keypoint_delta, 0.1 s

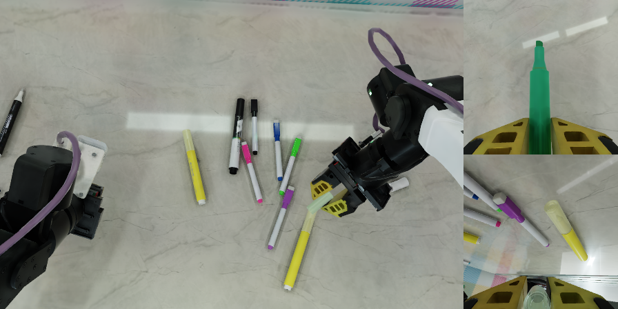R 143 671 177, -56 79 -26, 64 20 -75, 14. L -226 658 192, -2 82 57, 94 21 -27, 14. Camera 755, 0 94 35, 100 0 0

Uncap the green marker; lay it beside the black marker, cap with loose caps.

R526490496525519506505510523 L471509528506497502533506496
